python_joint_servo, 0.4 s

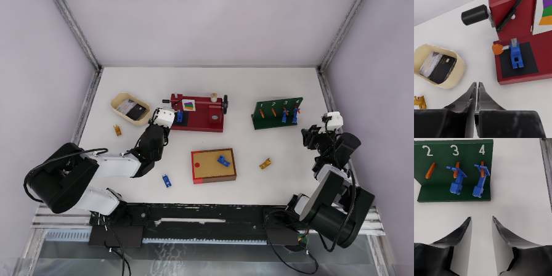R joints -34 68 15 33 -41 -12, 305 -391 116, 96 13 -25, 14 -99 0, 24. L joints -37 82 21 44 -35 11, 335 182 114, 97 -1 -24, -9 -94 -34, 0. Camera -147 -22 874, 48 2 -88, 2 -100 -1
right.servo_j([-0.597, 1.189, 0.267, 0.570, -0.709, -0.217])
right.gripper.move(0.024)
left.servo_j([-0.645, 1.439, 0.369, 0.773, -0.607, 0.185])
left.gripper.move(0.000)

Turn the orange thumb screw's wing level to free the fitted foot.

right.gripper.move(0.023)
left.servo_j([-0.571, 1.546, 0.393, 0.885, -0.502, -0.217])
